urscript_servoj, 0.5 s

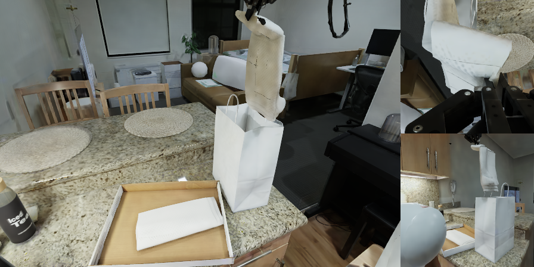R joints 14 -29 -1 -96 -15 98 27, 463 42 650, 53 -13 -84, 25 97 1, 9. Camera 18 434 649, 76 -43 -49, -49 -87 0
servoj([0.2423, -0.5025, -0.0158, -1.6759, -0.2560, 1.7123, 0.4692])
rq_move(229)

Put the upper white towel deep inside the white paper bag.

servoj([0.2435, -0.3636, -0.0987, -1.6191, -0.1882, 1.8328, 0.4036])
rq_move(255)
